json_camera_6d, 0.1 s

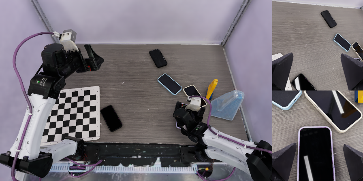R 277 107 975, 28 -54 80, 96 22 -19, 90. L -184 -130 753, 37 -57 73, 89 1 -45, 90. Camera 956, -2 -50 -87
{"right": {"position": [0.277, 0.107, 0.975], "rotation": [0.074, -0.816, -0.574, 0.958, 0.218, -0.187], "gripper": 0.090}, "left": {"position": [-0.184, -0.130, 0.753], "rotation": [-0.245, -0.819, -0.518, 0.895, 0.015, -0.447], "gripper": 0.090}}

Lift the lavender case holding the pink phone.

{"right": {"position": [0.271, 0.105, 0.986], "rotation": [0.069, -0.818, -0.571, 0.975, 0.177, -0.136], "gripper": 0.090}, "left": {"position": [-0.184, -0.130, 0.753], "rotation": [-0.245, -0.819, -0.518, 0.895, 0.015, -0.447], "gripper": 0.090}}
